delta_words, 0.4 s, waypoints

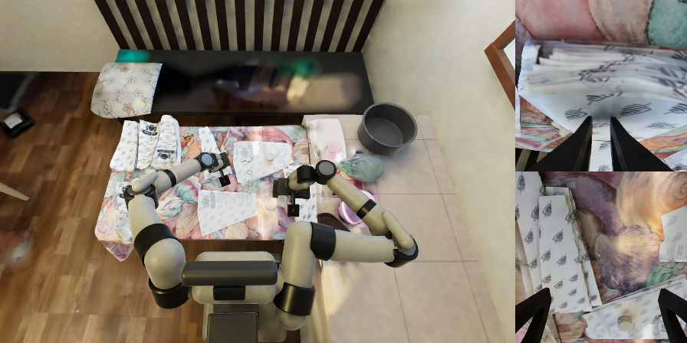R 140 958 342, -1 100 -1, -100 -1 3, 89. L -167 1115 548, -12 94 32, -92 2 -39, 15. Camera 1143, 2 91 42, 100 -2 0

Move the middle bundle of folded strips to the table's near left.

L left 11 up 20 near 5 cw 5 tipleft 1 open 44
